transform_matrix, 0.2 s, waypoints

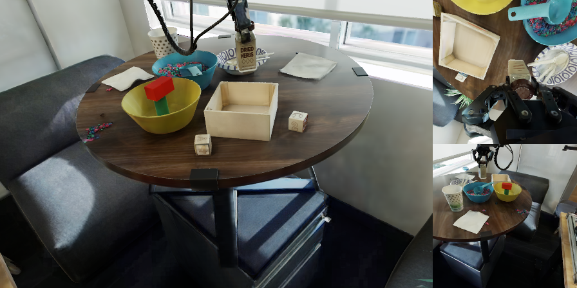R 738 -116 145, 15 -9 -98, 61 79 2, 44. Camera 227 -580 371, 51 61 -61, 71 -70 -11
matrix: -0.779 0.609 0.150 0.738 0.602 0.793 -0.094 -0.116 -0.176 0.018 -0.984 0.145; gripper: 0.044

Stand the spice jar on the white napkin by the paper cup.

matrix: -0.806 0.575 0.139 0.717 0.566 0.818 -0.101 -0.073 -0.172 -0.003 -0.985 0.190; gripper: 0.004
